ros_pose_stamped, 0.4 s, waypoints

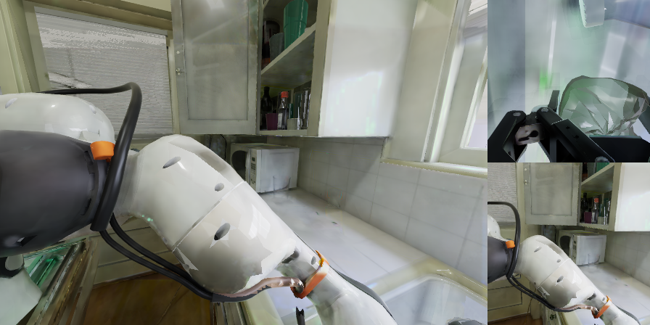R 531 -603 -155, 4 -23 -97, 99 -14 7, 76. Camera 289 -475 353, 54 82 -19, 83 -55 1
pose: {position: {x: 0.5310, y: -0.6031, z: -0.1547}, orientation: {x: 0.752, y: 0.648, z: -0.064, w: 0.101}}
gripper: {position: 0.0762}

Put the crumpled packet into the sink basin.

pose: {position: {x: 0.5299, y: -0.6014, z: -0.1520}, orientation: {x: 0.752, y: 0.648, z: -0.065, w: 0.096}}
gripper: {position: 0.0902}
